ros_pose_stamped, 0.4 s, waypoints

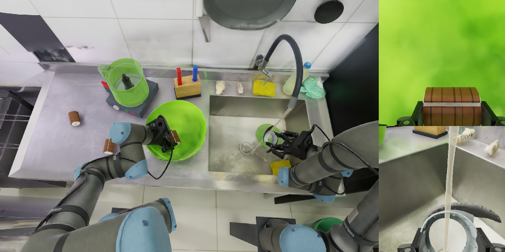R 421 -309 279, 52 67 -53, 79 -62 0, 59. L 386 151 313, 26 -51 -82, -89 -46 1, 65. Camera 62 56 1223, 39 2 -92, 6 -100 0
right_pose: {position: {x: 0.4211, y: -0.3090, z: 0.2791}, orientation: {x: -0.788, y: -0.382, z: -0.434, w: 0.212}}
right_gripper: {position: 0.0594}
left_pose: {position: {x: 0.3862, y: 0.1509, z: 0.3126}, orientation: {x: 0.815, y: -0.496, z: 0.254, w: 0.158}}
left_gripper: {position: 0.0646}

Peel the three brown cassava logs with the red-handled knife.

right_pose: {position: {x: 0.4334, y: -0.2633, z: 0.2986}, orientation: {x: -0.815, y: -0.375, z: -0.399, w: 0.189}}
right_gripper: {position: 0.0194}
left_pose: {position: {x: 0.4106, y: 0.2130, z: 0.4171}, orientation: {x: 0.782, y: -0.546, z: 0.246, w: 0.171}}
left_gripper: {position: 0.0248}
